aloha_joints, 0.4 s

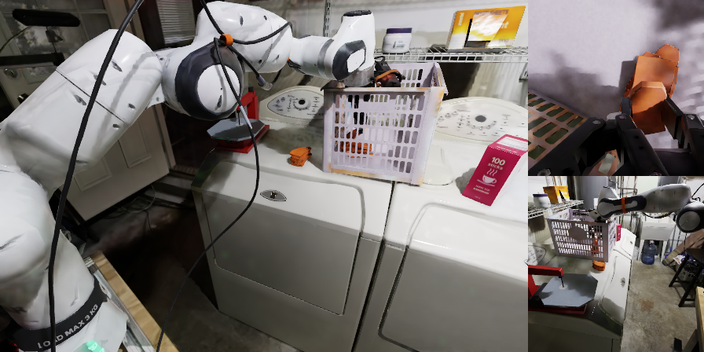R joints -9 54 -2 -48 4 121 -135, 856 -138 124, 31 -2 -95, -77 -59 -24, 34. Camera 44 -455 449, 62 58 -52, 67 -75 -4
[-0.148, 0.946, -0.035, -0.842, 0.072, 2.117, -2.364, 0.38]

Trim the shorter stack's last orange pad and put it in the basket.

[-0.161, 0.967, -0.019, -0.808, 0.083, 2.108, -2.377, 0.00]
